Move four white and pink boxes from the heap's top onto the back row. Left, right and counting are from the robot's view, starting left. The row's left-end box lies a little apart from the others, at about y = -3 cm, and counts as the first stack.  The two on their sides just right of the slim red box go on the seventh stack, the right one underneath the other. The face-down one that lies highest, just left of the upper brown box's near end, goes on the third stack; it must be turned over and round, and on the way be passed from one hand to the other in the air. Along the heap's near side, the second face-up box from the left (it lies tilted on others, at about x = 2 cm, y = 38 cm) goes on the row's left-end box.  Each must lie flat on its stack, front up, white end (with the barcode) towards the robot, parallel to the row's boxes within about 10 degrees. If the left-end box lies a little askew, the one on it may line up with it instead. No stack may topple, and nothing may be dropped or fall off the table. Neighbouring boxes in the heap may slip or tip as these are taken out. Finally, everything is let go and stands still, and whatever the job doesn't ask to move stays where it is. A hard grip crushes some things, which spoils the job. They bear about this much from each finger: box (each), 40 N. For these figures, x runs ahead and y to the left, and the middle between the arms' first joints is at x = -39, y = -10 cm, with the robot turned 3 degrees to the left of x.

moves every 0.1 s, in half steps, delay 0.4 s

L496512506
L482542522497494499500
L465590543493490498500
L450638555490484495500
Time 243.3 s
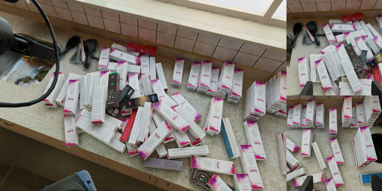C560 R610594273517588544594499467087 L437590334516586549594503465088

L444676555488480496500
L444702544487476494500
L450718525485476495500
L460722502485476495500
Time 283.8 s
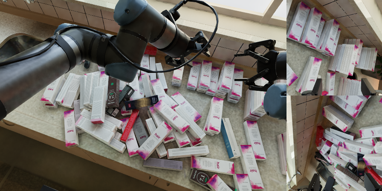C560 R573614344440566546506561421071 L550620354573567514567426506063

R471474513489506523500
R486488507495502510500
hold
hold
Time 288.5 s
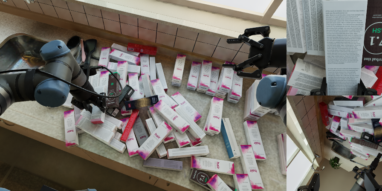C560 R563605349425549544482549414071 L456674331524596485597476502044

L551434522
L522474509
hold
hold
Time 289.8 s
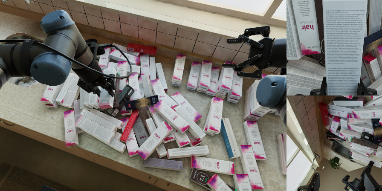C560 R563605349425549544482549414071 L469654341529595490595470492044

L669460593569574461490
L673452574575576461490
L675448552580578462490
L669446531580576464490
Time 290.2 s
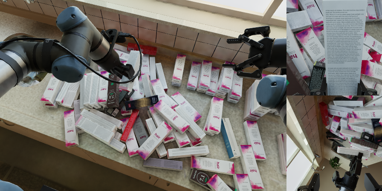C560 R563605349425549544482549414071 L491651359547588506578461450044

L658448507579572466490
L643450487578566469490
L626456472572558471490
L606462465562550472490
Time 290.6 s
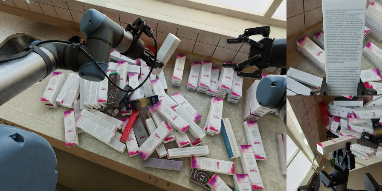C560 R563605349425549544482549414071 L522643372572568514535482408044

L582472463551542477490
L558480466541532483490
L534488477526518490490
L515494490511508496490
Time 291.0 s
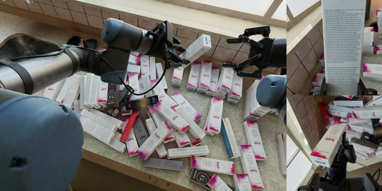C560 R563605349425549544482549414071 L548634370589546509496526404044

L506498498
hold
hold
hold
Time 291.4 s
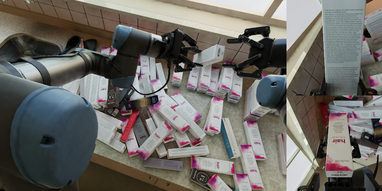C560 R563605349425549544482549414071 L557631365594535502483548414044

L510486488
L519470476
L520466473
L514472480
L507484489
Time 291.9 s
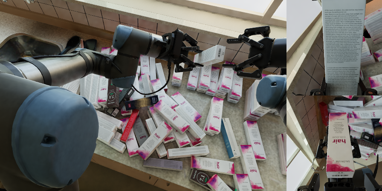C560 R563605349425549544482549414071 L558630364594535501482549414044

L505486492
L503492497
L501494497
L500496500
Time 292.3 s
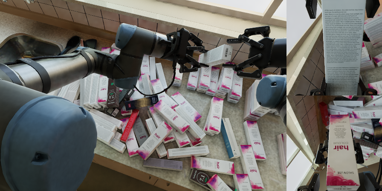C560 R563605349425549544482549414071 L561626361594535501482549414044

hold
hold
hold
R501500497500500500460
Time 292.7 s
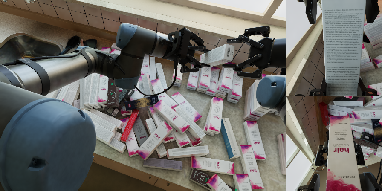C560 R563605349425549544482549414071 L561625360594535501482549414044

R501500497500500500460
R501500497500500500460
R501498497500500500460
R501498497500500500460
R501498497500500500460
R502500499500500500460
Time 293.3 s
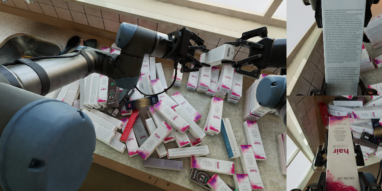C560 R563605349425549543482549414049 L561625360594535501482549415044

L498500501500500500540
L498500501500500500540
L484490502500500500540
L470480500498500501536
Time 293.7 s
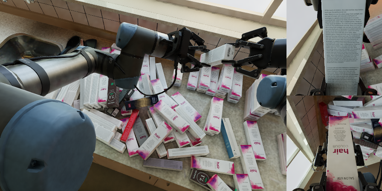C560 R563605348425549543482549414046 L561625360594535501482549415044

L440458499498500501523
L421444500500500500511
L440456499
L474482499
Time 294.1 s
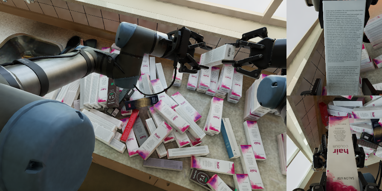C560 R563605348425549543482549414046 L561624360594535501482549415065

hold
L500504500
hold
hold
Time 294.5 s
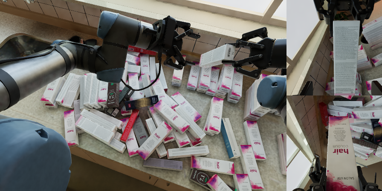C560 R563605348425549543482549414046 L549615360594535501482549415088

R499506503501500497490
R498522511505498490490
R496548523511496479490
R494578534518494468490
R495598543523492457490
R497616550525490448490
R499624556529486440490
R500630558531484433490
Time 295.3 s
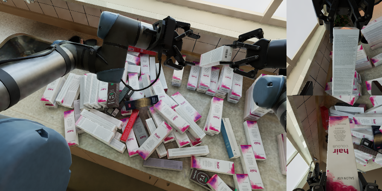C560 R563610351428553545488554416046 L549616360594535501482549415088

R504628556531480429490
R507624553529478423490
R510616550528476421490
R512606544526476420490
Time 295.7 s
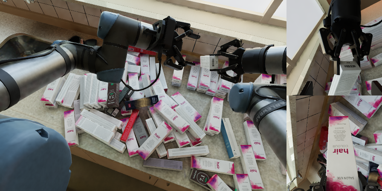C560 R562627359442565550509565425046 L549616360594535501482549415088

R514592537524476421490
R514578531521478424490
R513564523518478427490
R513552517513480431490
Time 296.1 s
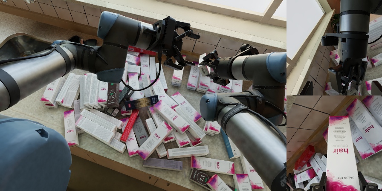C560 R564651370473576559555562444046 L549616360594535501482549415088

R510538509510484436490
R508528505508488446490
R507520502507490457490
R504514500503492467490
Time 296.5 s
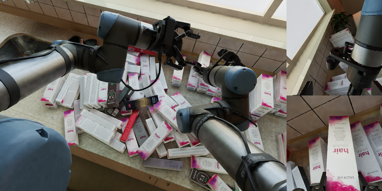C560 R567665375500575567586534461046 L549616360594535501482549415088

R501508497501494480490
R499504498501498491490
R501504497
hold
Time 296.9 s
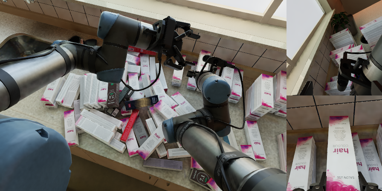C560 R568669376519568571595506469046 L549616360594535501482549415088

hold
hold
R508510499
R517518500
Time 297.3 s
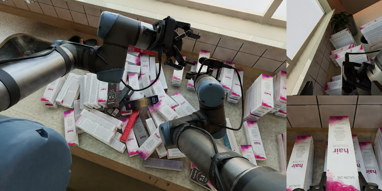C560 R568670376522566572596500471046 L549616360594535501482549415088

R526524501
R526522501
R525522499
R523522498
R523524498
